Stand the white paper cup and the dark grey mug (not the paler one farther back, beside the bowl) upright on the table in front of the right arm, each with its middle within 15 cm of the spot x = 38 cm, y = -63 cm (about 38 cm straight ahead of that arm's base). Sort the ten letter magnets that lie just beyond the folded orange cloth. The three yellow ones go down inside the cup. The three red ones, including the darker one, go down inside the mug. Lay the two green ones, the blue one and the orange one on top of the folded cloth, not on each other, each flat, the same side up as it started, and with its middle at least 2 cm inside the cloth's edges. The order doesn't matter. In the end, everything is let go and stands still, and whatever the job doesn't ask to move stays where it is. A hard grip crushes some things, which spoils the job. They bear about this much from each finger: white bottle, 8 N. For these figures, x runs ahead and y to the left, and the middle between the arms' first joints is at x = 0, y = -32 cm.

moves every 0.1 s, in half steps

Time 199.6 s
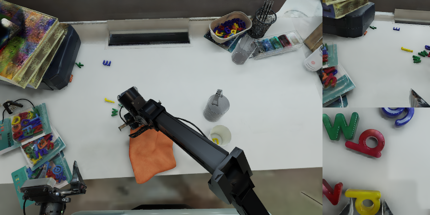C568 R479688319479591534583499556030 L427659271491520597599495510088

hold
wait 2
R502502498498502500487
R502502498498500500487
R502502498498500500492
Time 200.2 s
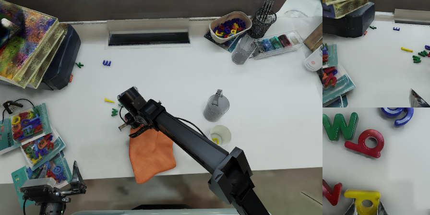C568 R479688319479591535583499555021 L427659271491520597599495510088

hold
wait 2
R500478498498500500506
R500454498
R498442500
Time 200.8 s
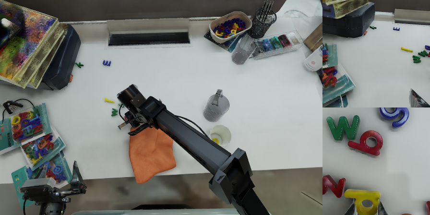C568 R480683319479592533583499556021 L427659271491520597599495510088

R498444500
R498464500
R498482500
R498496500
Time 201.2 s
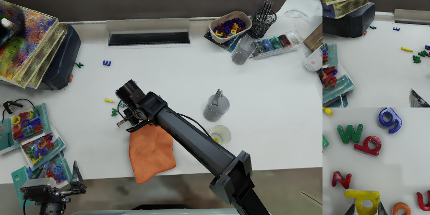C568 R480678319479592533583499556021 L427659271491520597599495510088

R496498500
R496496500
R496496502
R496496502
R496496502
R496496502
R498496502
hold
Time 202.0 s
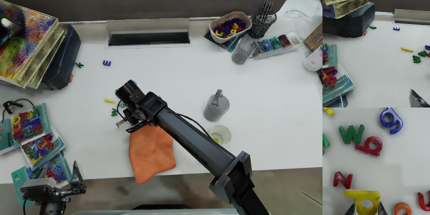C568 R479678319479592533583499555021 L427659271491520597599495510088

hold
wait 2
R525492492498500498500
R550484484494500495500
R566470480493498493500
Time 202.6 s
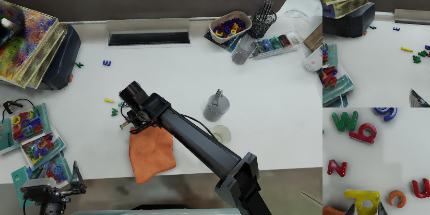C568 R484676316481593531583499555021 L427659271491520597599495510088

R572466478493498493500
R573472472491496493500
R571476470489496493500
R571476472489496493500
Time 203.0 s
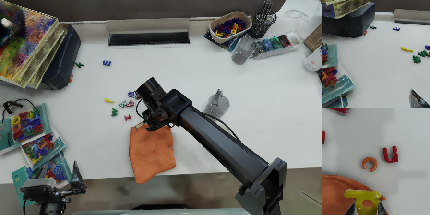C568 R498670313484595527583498555021 L427659271491520597599495510088

R573474472489496493500
R573474470489496493500
R573476468487496493500
R573476468487496493500
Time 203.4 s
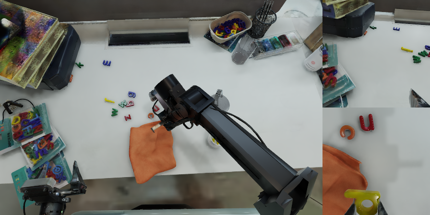C568 R512665308488597521583498556021 L427659271491520597599495510088

R546486476490496495500
R546486476490496495500
R557484473489496493500
R573476468489496493500
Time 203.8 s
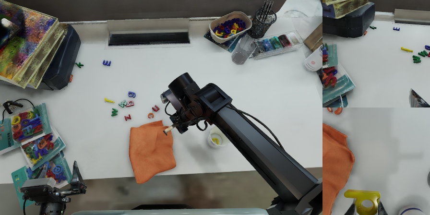C568 R521661304491598516582498556021 L427659271491520597599495510088

R550484478492496495500
R548488476490496495500
R557490471487496493500
R567486470487496493500
